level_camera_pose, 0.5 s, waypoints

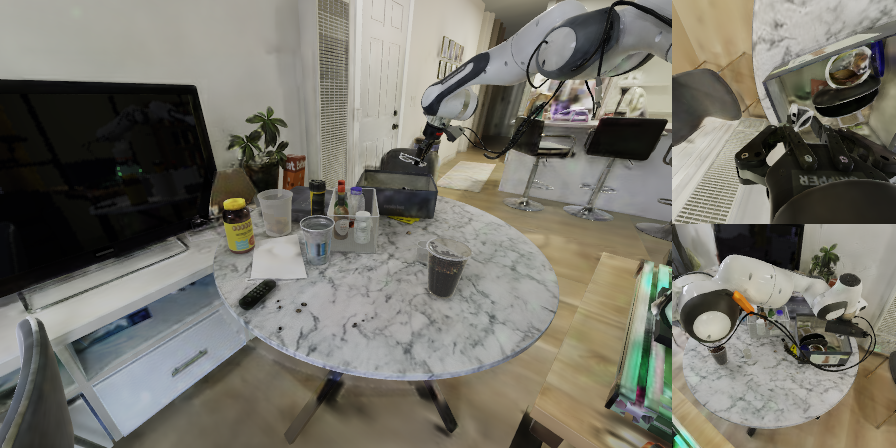R 357 261 1126, -20 94 27, -59 10 -80, 39. Camera 442, 0 45 89, 100 0 0
R589565532480594527441510420039

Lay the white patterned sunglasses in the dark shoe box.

R594582535505592539480539410000
